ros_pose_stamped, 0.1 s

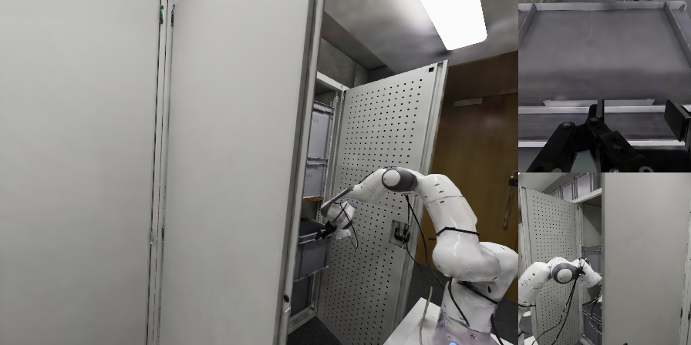R 697 -201 306, 55 1 -84, 1 100 2, 63. Camera -48 903 832, 80 -59 -9, -58 -81 9
pose: {position: {x: 0.6972, y: -0.2011, z: 0.3064}, orientation: {x: 0.007, y: 0.959, z: 0.007, w: 0.284}}
gripper: {position: 0.0631}

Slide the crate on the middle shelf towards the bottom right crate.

pose: {position: {x: 0.7342, y: -0.2080, z: 0.3030}, orientation: {x: 0.003, y: 0.951, z: 0.000, w: 0.310}}
gripper: {position: 0.0636}
